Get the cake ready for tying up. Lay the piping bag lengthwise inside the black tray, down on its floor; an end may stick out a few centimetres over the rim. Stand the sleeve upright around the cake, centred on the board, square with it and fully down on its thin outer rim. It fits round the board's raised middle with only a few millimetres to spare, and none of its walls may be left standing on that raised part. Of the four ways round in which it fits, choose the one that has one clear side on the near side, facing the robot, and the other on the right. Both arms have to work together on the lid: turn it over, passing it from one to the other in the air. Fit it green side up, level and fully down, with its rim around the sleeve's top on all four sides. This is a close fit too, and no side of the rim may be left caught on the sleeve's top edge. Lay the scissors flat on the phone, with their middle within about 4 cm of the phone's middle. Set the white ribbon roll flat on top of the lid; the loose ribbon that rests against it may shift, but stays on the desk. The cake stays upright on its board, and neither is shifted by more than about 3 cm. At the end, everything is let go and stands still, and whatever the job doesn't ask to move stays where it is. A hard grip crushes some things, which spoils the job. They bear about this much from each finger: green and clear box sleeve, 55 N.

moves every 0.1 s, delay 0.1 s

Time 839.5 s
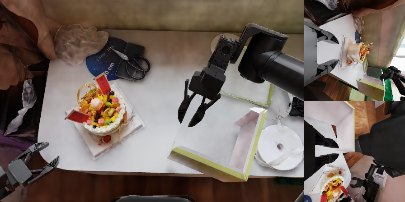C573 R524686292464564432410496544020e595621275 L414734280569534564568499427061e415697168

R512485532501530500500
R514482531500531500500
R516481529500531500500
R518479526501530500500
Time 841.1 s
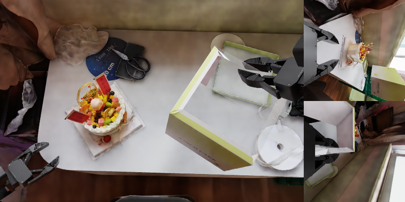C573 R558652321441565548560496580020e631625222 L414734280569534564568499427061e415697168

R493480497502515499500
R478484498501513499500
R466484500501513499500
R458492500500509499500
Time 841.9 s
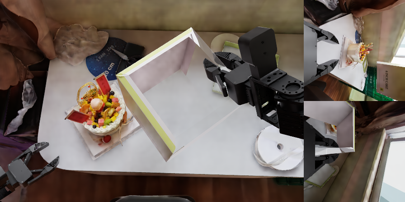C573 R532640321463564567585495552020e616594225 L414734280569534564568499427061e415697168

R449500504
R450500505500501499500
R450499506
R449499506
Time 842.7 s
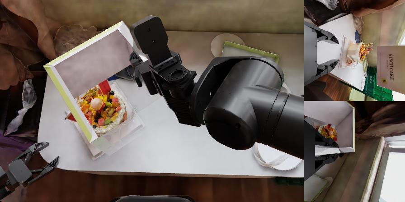C573 R491640326465565567586494551020e581574243 L414734280569534564568499427061e415697168

R450499505
R461498504
R471498504e484510520
R486497504e496510516
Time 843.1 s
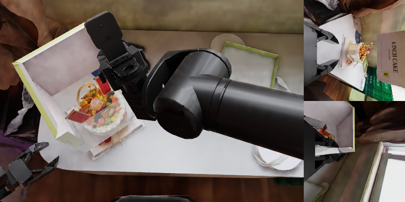C573 R474640328465565568586493551020e568575251 L414734280569534564568499427061e415697168

R494500500
R498498500
R499498501
R499498501
hold
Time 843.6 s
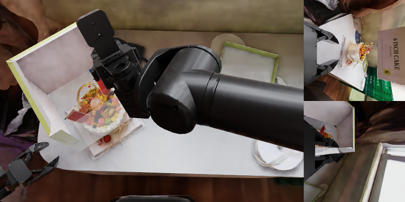C573 R471640329464565567586494551020e567577254 L414734280569534564568499427061e415697168

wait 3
R500502500
R501505499
R501511498e508512514
R502517498e510516518
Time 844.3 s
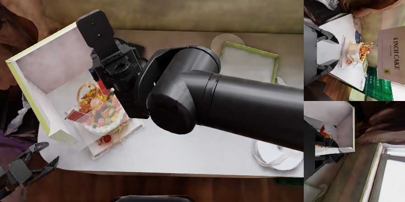C573 R471640329464564568586494551020e567577255 L414734280569534564568499427060e415697168

R500524498
R499527498
R501533499
R501537498e502518519
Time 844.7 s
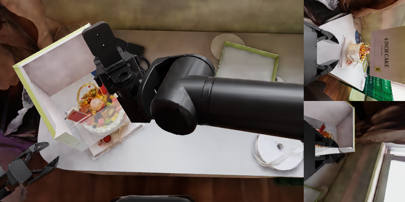C573 R471648329464564568586494551020e570583261 L414734280569534564568499427060e415697168

R502541498e502522521
R501543497
R502543498
R502544497499499500500
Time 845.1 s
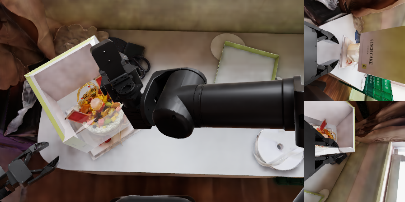C573 R471665329464564568586494551020e570591269 L414734280569534564568499427060e415697168

R506539496500499502500
R510536495500500503500e510526516
R513530495500500503500e515526514
R514526494500500504500
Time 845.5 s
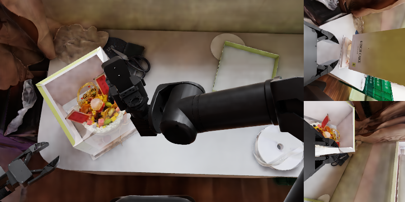C573 R473679328461561569586496552020e571599275 L414734280569534564568499427060e415697168

R511518495500500503500
R509515495499500502500
R504506498
R503504498
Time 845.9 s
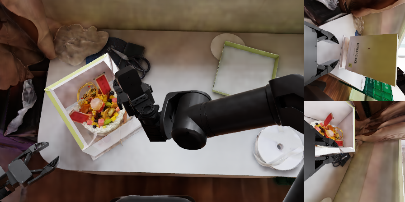C573 R477685327459559569586499552020e575605277 L414734280569534564568499427060e415697168

hold
hold
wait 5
R499502500
R498504501
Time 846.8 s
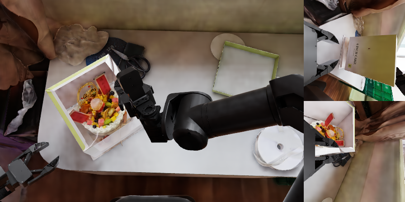C573 R477686327459559569586500552020e575606277 L414734280569534564568499427060e415697168

R499508500
R499509501
R498508501
R496506501
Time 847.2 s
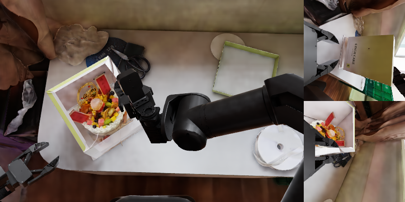C573 R477689326458559569585500552020e574607278 L414734280569534564568499427060e415697168

R494503500501501499500e495509505
R494501499e495509505
R492500497502500498500
R493500496503500497500
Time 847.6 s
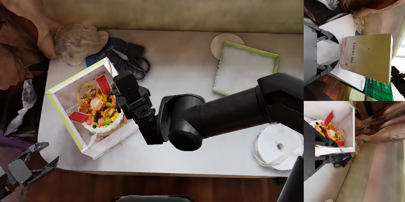C573 R475690326460559570586498551020e572610280 L414734280569534564568499427060e415697168

R493501498501500498500
R494502502499500498500
R495503505498500498500e499507503
R496503506498500498500e501509504
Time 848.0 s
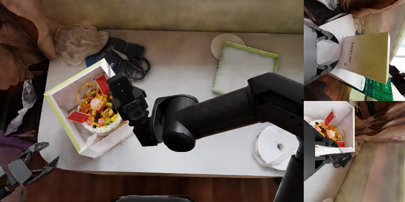C573 R473691326462561570586495551020e569610280 L414734280569534564568499427060e415697168

R497504506498500498500
R497504505498500499500
R497503504
R498502503499500499500
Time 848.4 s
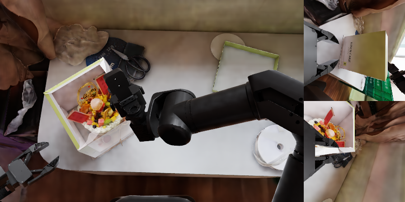C573 R472693328463563568586495551020e569612281 L414734280569534564568499427060e415697168

R499501501e502507502
Re503507502
hold
hold
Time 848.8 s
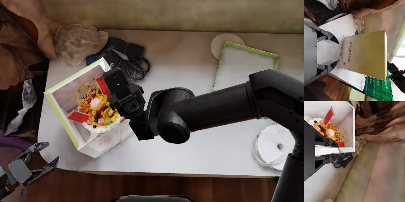C573 R472694328464564568586494551020e569614282 L414734280569534564568499427060e415697168

hold
R500500501500500500538
R500500500500500500538
R500500500500500500530
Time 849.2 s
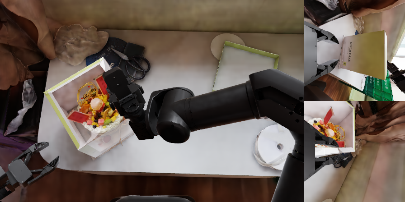C573 R472693328464564568586494551036e569614282 L414734280569534564568499427060e415697168

R500501500500500500513
hold
hold
hold
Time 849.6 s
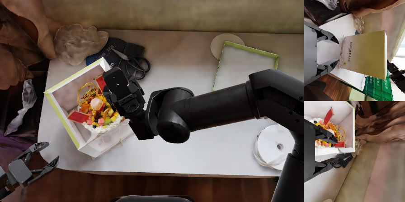C573 R472693328464564568586494551057e569614282 L414734280569534564568499427060e415697168

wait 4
R501493498
R503486496
R503473492
R504466489
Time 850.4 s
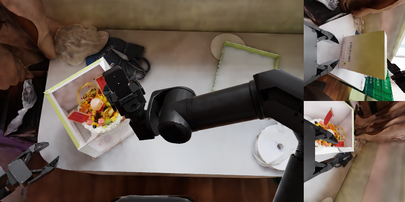C573 R473690328464564568586494551057e571611280 L414734280569534564568499427060e415697168

R517466491499495498500
R532471493496491496500e543480478
R548487501494487494496e553488475
R556503505493482493500
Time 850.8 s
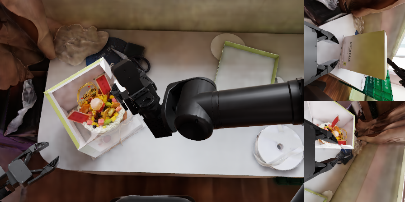C573 R482679324460569560580493560057e583604273 L414734280569534564568499427060e415697168

R562511510492483491494
R561509511492485491500
R556508510493486492495
R554509510493486493500
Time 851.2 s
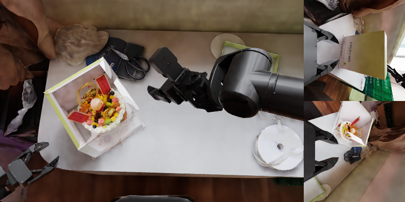C573 R506684325456581539560494580052e599604263 L414734280569534564568499427060e415697168

R554512508493487493500
R555515509494489494500
R555520508495490495500
R557525507495491496500
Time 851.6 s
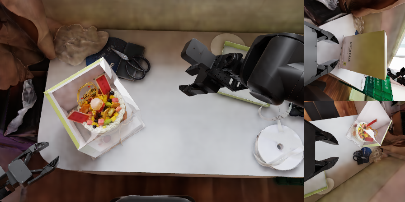C573 R526688327457587524543496590049e606606259 L414734280569534564568499427060e415697168

R555530506496493498495
R554533506497496499495
R551537505
R550539505499499501500
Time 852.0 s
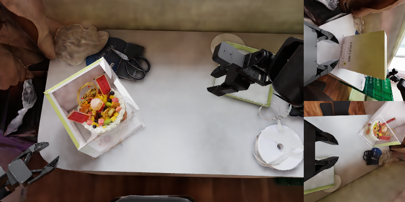C573 R552701330459590515532499595046e616615253 L414734280569534564568499427060e415697168

R550540504
R550541505499501502500
R548539505
R548538504500500501500
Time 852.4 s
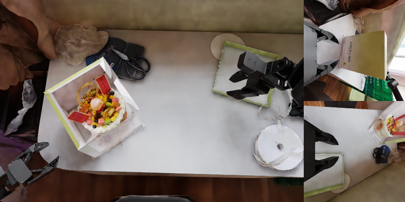C573 R570715332457589514530500595045e621623250 L414734280569534564568499427060e415697168

R536529503
R528522502
R513510501
R504504500
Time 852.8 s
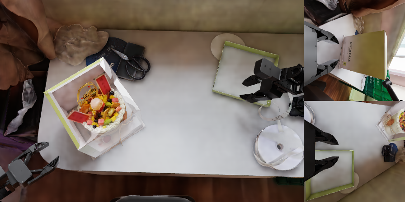C573 R586728332456589514531500595045e622630249 L414734280569534564568499427060e415697168

hold
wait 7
R500506500500500501495
R499513499500500501495
R500525498500500501487
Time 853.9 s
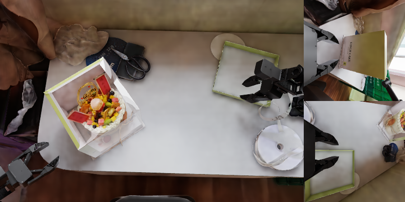C573 R586730333455588514530500595043e622631250 L414734280569534564568499427060e415697168

R500531497500500501489
R502531497499501500491
R501527498499501500495
R500520500
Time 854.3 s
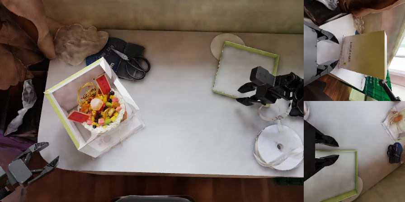C573 R586741332454588514531500595032e620635254 L414734280569534564568499427060e415697168

R501515499
R501507500500500500469
R501502500500500500470
R500500501500500500480
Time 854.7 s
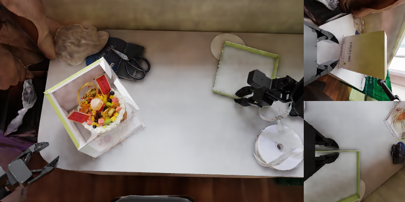C573 R586746332454588514531501595021e618638256 L414734280569534564568499427060e415697168

hold
hold
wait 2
R500499499501500500499
R499498500
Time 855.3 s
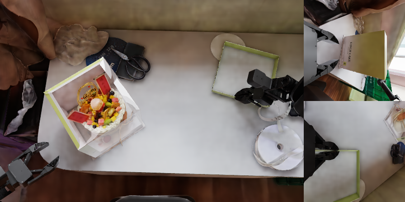C573 R586746332454588514531501595002e618638256 L414734280569534564568499427060e415697168

R493498502502500501499
R486497505503500502498
R478497508
R473498510
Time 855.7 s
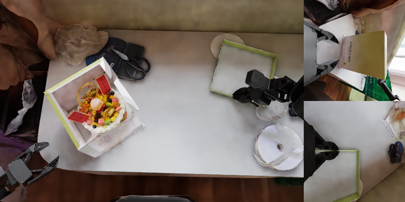C573 R583745333453587517531498595002e619638256 L414734280569534564568499427060e415697168

R471498510
R472498509
R478488508
R483477506
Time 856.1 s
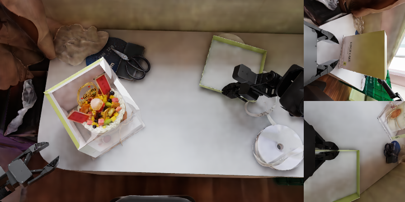C573 R572744338453587517531498595002e614637261 L414734280569534564568499427060e415697168

R490476506
R492480504
R497490501
R499496500e503502497
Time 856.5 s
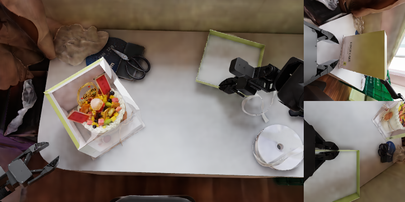C573 R568736340453586517530498595002e614633261 L414734280569534564568499427060e415697168

Re503503497
hold
hold
hold
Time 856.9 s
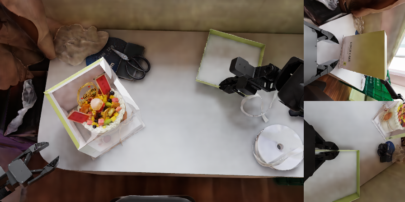C573 R568736340453586517531498595002e615633260 L414734280569534564568499427060e415697168

hold
hold
hold
hold
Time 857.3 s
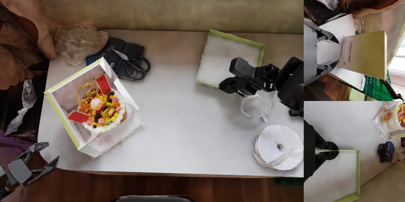C573 R568736339453586517531498595002e615633260 L414734280569534564568499427060e415697168

R500499501504500500498
R499498502508501501498
R498496502513501503498
R498495502517502503498
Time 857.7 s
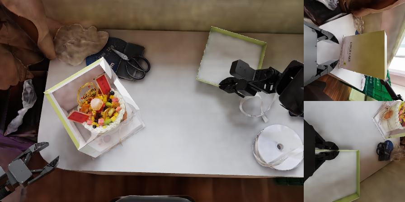C573 R568735341452584526532489594002e617634257 L414734280569534564568499427060e415697168

R497495500519502504498
R495494500520502504498
R495496501519502504498
R493497502519502504498
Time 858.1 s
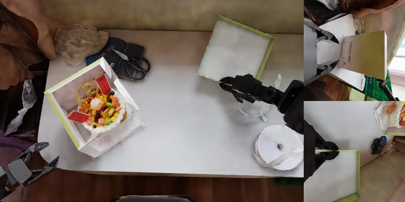C573 R567732343451571551536463586002e623637249 L414734280569534564568499427060e415697168

R487499507510501502498
R481502510501500501498
R482497515
R489499511
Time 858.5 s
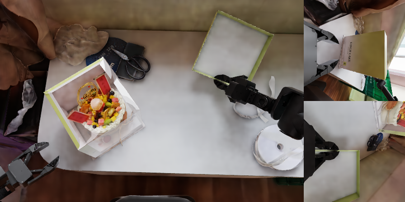C573 R561731347450562560538453580002e622639250 L414734280569534564568499427060e415697168

R496501505
R499500502
hold
hold
